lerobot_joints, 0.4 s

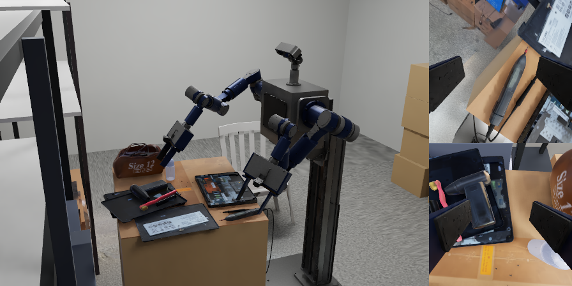R joints -21 116 59 -46 -4 86 42, 616 10 135, 62 -1 -79, -4 -100 -3, 72. L joints -118 -113 95 -146 38 138 -11, 389 403 83, 52 3 -86, 53 -80 29, 86. Camera 989 1675 829, -32 -88 -34, -94 34 0
{"right_j1.pos": -20.5, "right_j2.pos": 116.2, "right_j3.pos": 59.4, "right_j4.pos": -46.0, "right_j5.pos": -3.6, "right_j6.pos": 85.9, "right_j7.pos": 42.3, "right_grip.pos": 84, "left_j1.pos": -117.8, "left_j2.pos": -112.8, "left_j3.pos": 95.5, "left_j4.pos": -145.7, "left_j5.pos": 38.2, "left_j6.pos": 137.9, "left_j7.pos": -11.4, "left_grip.pos": 100}

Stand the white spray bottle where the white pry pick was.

{"right_j1.pos": -25.4, "right_j2.pos": 114.1, "right_j3.pos": 58.7, "right_j4.pos": -63.2, "right_j5.pos": -7.2, "right_j6.pos": 111.2, "right_j7.pos": 53.6, "right_grip.pos": 84, "left_j1.pos": -117.8, "left_j2.pos": -112.8, "left_j3.pos": 95.5, "left_j4.pos": -145.7, "left_j5.pos": 38.2, "left_j6.pos": 137.9, "left_j7.pos": -11.4, "left_grip.pos": 100}
